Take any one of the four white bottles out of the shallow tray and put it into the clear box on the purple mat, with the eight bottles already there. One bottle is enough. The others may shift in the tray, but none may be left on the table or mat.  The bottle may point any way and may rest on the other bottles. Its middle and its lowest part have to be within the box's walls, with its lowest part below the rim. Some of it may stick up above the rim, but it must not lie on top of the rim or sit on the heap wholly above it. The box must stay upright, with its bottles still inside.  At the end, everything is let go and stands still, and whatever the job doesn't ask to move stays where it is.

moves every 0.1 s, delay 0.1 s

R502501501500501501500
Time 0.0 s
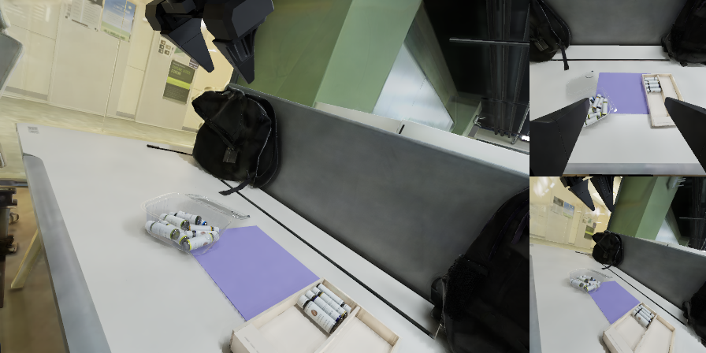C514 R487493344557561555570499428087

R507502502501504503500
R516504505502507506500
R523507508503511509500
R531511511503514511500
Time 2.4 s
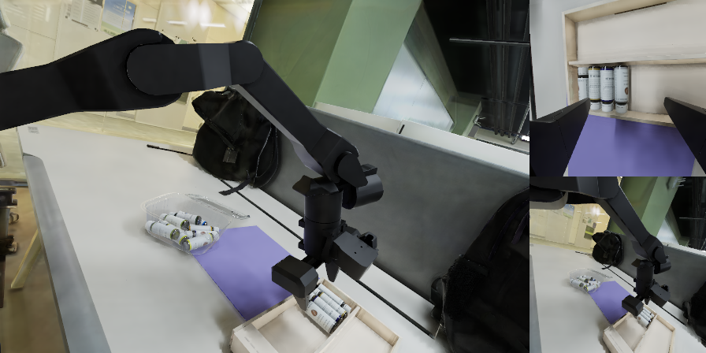C514 R549567345536593503435527429086

hold
R502505500500500500460
R504511501500500500460
R505514501500499500460
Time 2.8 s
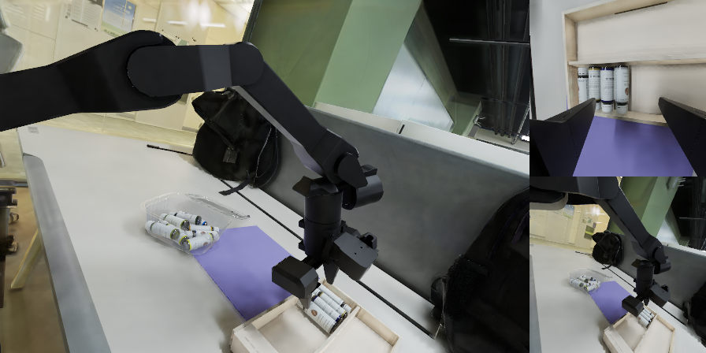C514 R549569345536593503435527429062

R505514502500499500482
R505513502
R505514502
R504510501
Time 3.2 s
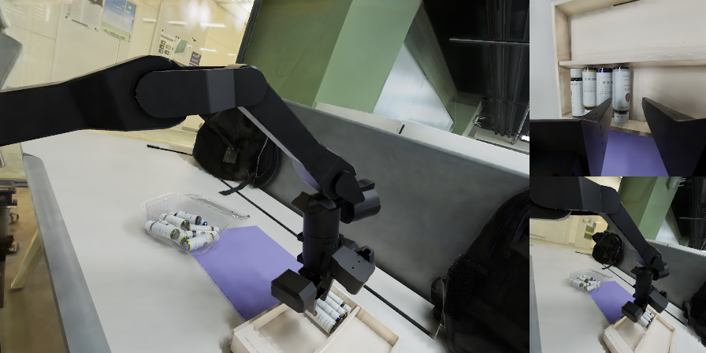C514 R551574346535593503435527429033

R504511501
R505512501
R503508501
R501505500
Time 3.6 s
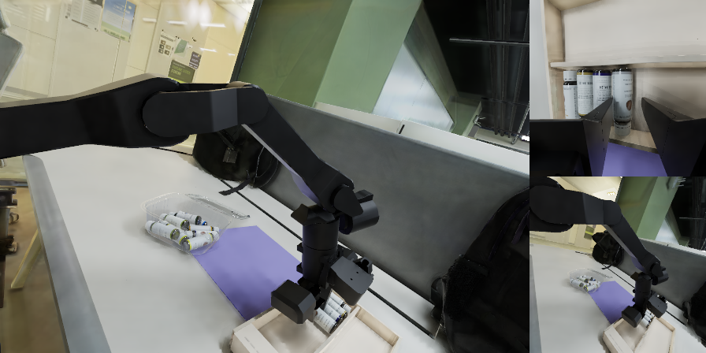C514 R553579346535593503435527429032

R501507499
R502507499500499500494
R501508499500500500494
R501506499500500500470
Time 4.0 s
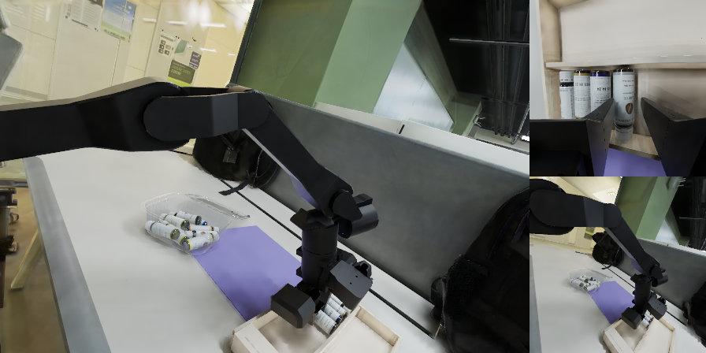C514 R553580346536593504436528428027

R500504500500500500476
R499503500500500501482
R499504498500500501483
R499504498500500501483
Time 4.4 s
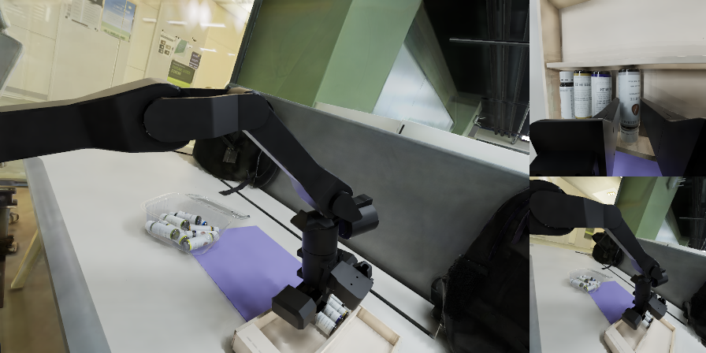C514 R554580346537593504436529428018

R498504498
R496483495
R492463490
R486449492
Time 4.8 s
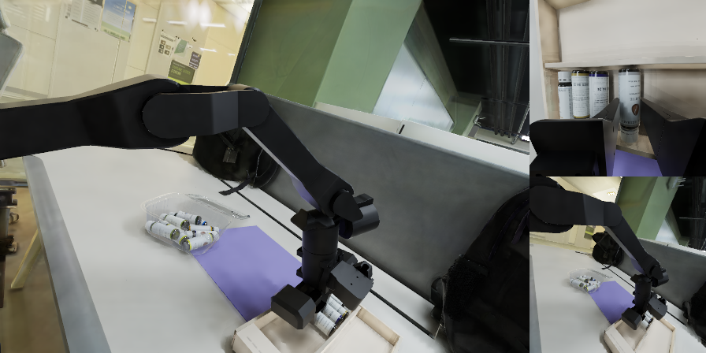C514 R552578345535594504435527429018

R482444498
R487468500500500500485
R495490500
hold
